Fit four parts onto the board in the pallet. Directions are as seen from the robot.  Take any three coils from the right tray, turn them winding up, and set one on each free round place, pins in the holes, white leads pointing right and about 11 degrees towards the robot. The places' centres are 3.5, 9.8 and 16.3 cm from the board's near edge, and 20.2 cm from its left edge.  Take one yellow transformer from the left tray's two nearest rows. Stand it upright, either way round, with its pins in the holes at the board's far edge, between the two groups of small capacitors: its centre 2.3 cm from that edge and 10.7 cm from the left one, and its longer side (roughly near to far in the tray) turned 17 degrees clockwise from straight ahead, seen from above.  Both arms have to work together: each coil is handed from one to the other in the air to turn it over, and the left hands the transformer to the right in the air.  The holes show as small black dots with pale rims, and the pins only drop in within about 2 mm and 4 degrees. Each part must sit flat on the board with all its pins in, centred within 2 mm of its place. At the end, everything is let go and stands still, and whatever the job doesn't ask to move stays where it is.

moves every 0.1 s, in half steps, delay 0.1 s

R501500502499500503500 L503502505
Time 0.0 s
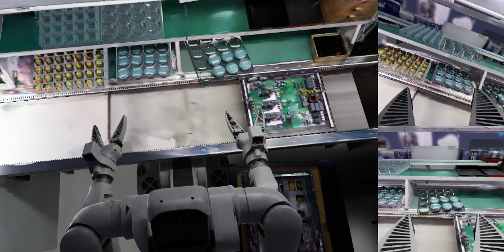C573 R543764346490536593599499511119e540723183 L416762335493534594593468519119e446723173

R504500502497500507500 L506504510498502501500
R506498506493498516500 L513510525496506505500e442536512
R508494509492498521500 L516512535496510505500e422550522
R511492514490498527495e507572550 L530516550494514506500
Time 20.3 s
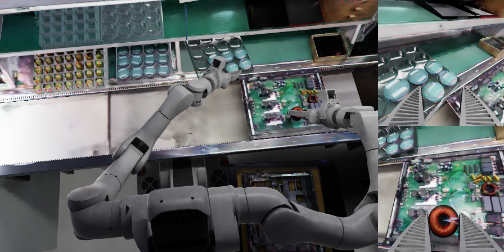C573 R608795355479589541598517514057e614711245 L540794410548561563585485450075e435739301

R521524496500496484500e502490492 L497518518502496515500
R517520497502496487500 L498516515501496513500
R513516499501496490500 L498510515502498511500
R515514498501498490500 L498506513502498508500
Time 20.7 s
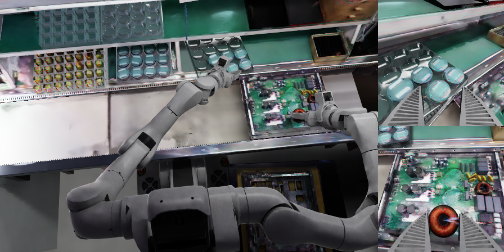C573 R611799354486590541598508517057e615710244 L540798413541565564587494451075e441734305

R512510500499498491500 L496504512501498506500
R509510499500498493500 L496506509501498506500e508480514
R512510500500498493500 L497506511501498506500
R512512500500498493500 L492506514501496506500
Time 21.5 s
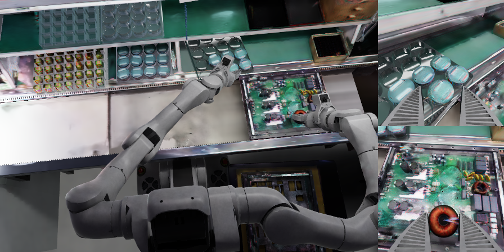C573 R613802354491591541598501519057e615710243 L540800415535568565588500452075e445729308

R507504500
R507502500
R507502500
R504500500
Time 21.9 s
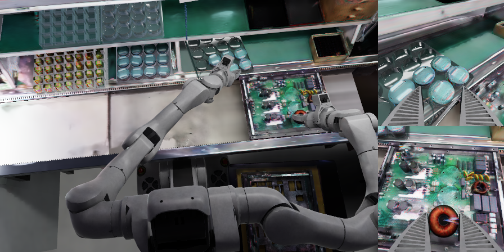C573 R613802354492591541598500519057e615710243 L540800415535568565588500452075e445728308

hold
hold
R504502502 L499502503
R505504504 L499504503
R503506505 L500506504
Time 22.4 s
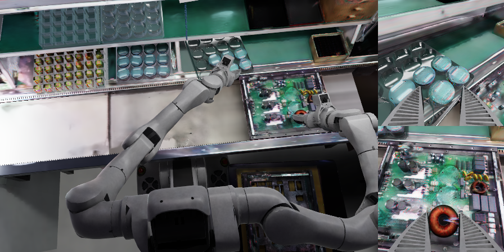C573 R614803354492591541598500519057e615710243 L540800416535568565588501452075e445728308

R502506508 L503506505
R501506509 L504506507
R500506507 L506504506
R499506505 L505504504
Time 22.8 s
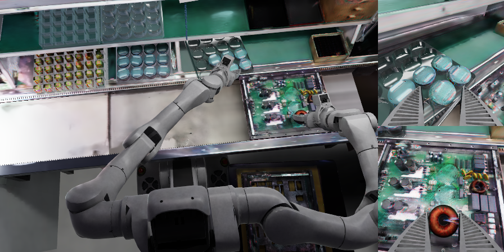C573 R615805355492591541598500519057e615710244 L541802417535568565588501452075e446727309

R499508505 L503504505e500482512
R499504505e496516500 L502504503e498482513
R499502505e496518500 L489500513
R496502505 L495504510
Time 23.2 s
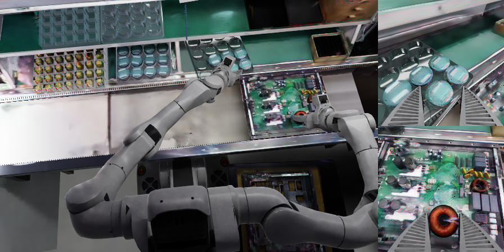C573 R615807355493591541598500519057e614711244 L542802417535567565588500452075e447725310

R497506502 L500506507
R497504502 L504504502
R498504504 L502502503
R498506504 L503504505
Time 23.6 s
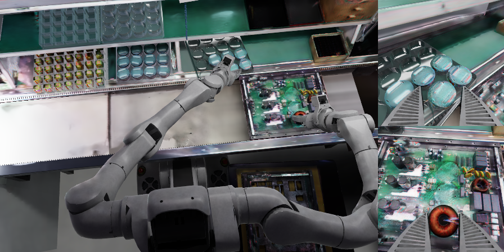C573 R615808355492591541598500519057e614712244 L541803418535568565588501452075e448724310

R499508503 L503504505
R500504504 L505502504
R500504504e496516500 L502504503e503482510
R501506506e494518501 L503504505e506480510
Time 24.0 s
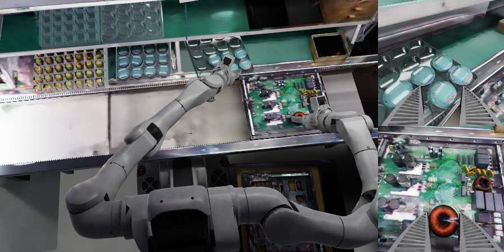C573 R615810355492591541598500519057e614713244 L543805418535568565588500452075e449722311

R496504505 L490502515
R496502505 L496502509
R498504501 L504502502
R499504503 L503502505
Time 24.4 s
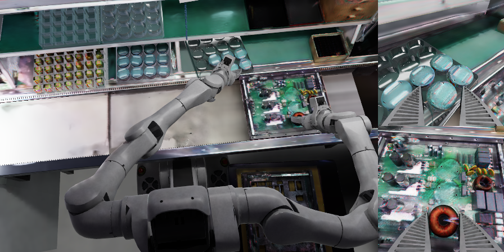C573 R615811355492591541598500519057e613715244 L542805419535568565588501452075e450720312

R500502504 L502502503
R500500504
R500498504
R499498503
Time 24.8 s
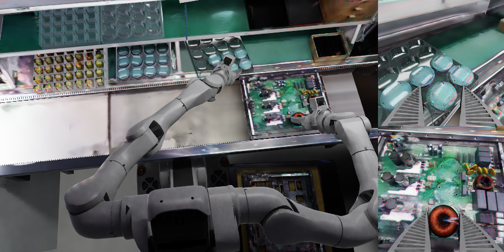C573 R615812355492591541598500519057e613715244 L542806420535568565588500452075e451719312

R499498503
R499498503
R499498503
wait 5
R500502500 L500502500
hold
R500504500 L500504500
R501504502
R501506502e495514499 L500504500
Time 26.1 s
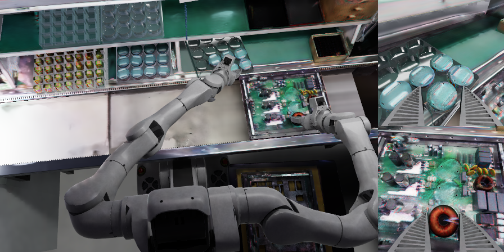C573 R615812356492591541598500519057e613715245 L542806420535568565588500452075e451719312

R501504502e493516497
R497502499 L500504500
R497504499 Le501488506
R495506496 L500502500e501488506
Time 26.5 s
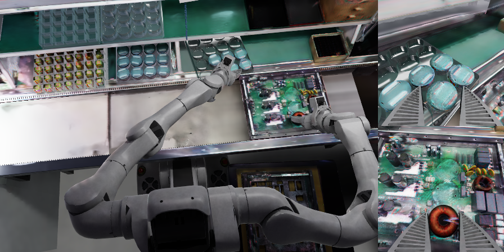C573 R615813356492591542598500519057e612717245 L544807418536568564587500451075e451719312

R497504499 L491498508
R499502498 L493502504
R500502500 L496508498
L499504498
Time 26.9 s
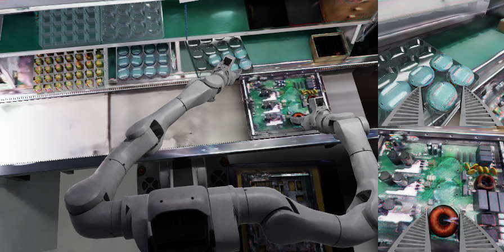C573 R615814356492591541598500519057e612717245 L542807420535567565588501452076e451718312

R500502500
hold
Re497508495
R500500500 L500500500
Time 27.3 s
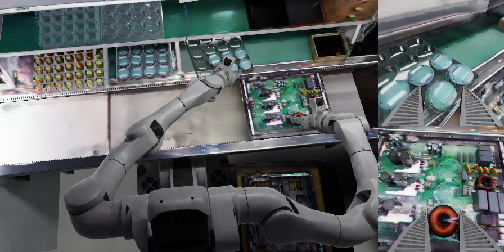C573 R615814356492591542598500519057e612717245 L543807419535568565588500452076e452718312

R500500500
hold
hold
hold
hold
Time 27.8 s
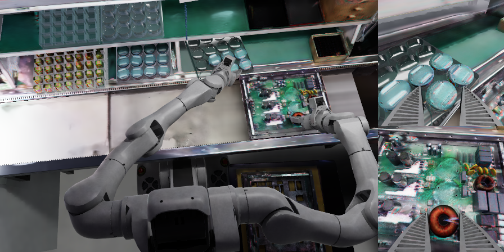C573 R615814356492591541598500519057e612718245 L543807419535568565588500452076e452718312

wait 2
R502498499
R501498497
hold
R499498498
hold
